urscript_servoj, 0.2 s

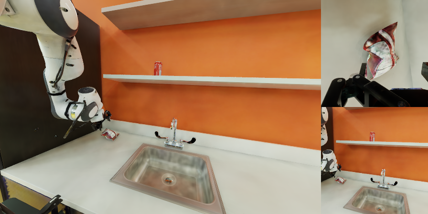R joints 21 28 4 -129 11 195 104, 630 268 133, 57 24 -78, 82 -14 55, 88. Camera 18 -328 420, 95 26 -16, 27 -96 5
servoj([0.3731, 0.4851, 0.0690, -2.2459, 0.1942, 3.4060, 1.8171])
rq_move(0)

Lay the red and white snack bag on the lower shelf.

servoj([0.3563, 0.6260, 0.0801, -2.1725, 0.1495, 3.5144, 1.7983])
